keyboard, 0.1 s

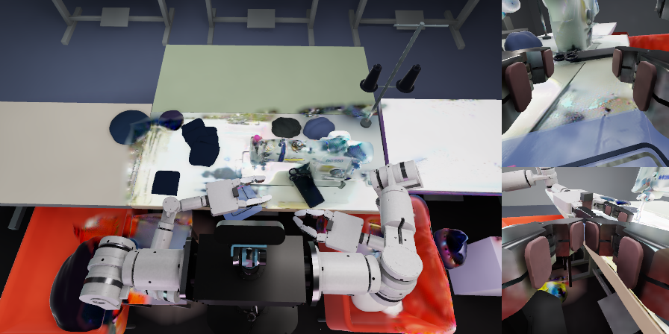R 186 1291 414, -91 17 38, 38 0 92, 17. L 64 1335 571, 96 13 27, 26 10 -96, 91. Camera 1393, -1 89 46, 100 1 0

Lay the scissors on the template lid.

L> d4 w7 q1 x2
